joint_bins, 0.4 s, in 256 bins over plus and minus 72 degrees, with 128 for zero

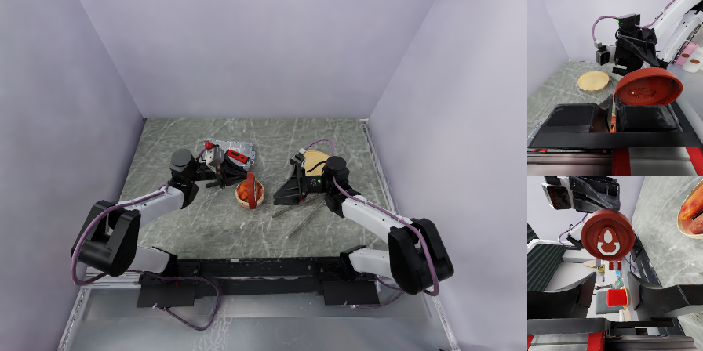R joints 20 73 31 32 -71 71, 183 -54 224, -3 100 -6, 16 -6 -99, 64. L joints -21 83 36 52 67 -6, 261 37 230, 4 -100 5, -100 -4 1, 4. Camera -122 8 857, 52 -3 -85, -2 -100 2

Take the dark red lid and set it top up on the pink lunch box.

140 138 135 139 145 136 189 128 128 128 128 128 128 0
